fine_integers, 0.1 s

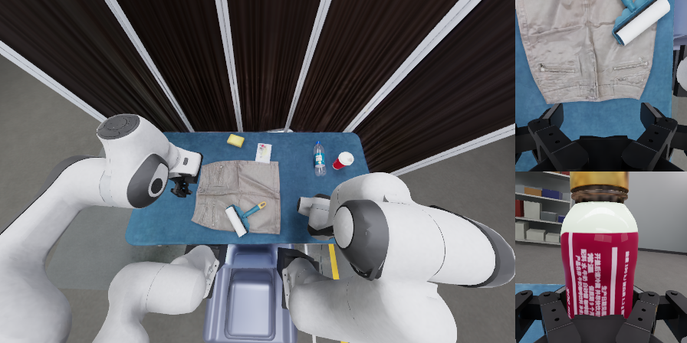R 271 -520 116, -13 -99 -10, -98 11 15, 36. L 327 257 319, -1 -1 -100, -100 -2 1, 85. Camera 190 -3 874, 35 3 -94, 11 -99 1
27110,-51966,11594,12632,-12341,9621,3589,32748,25655,31914,22322,-21833,-19,8493

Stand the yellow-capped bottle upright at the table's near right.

27064,-51856,8926,10747,-12941,10621,0,32744,25653,31910,22321,-21832,-20,8493
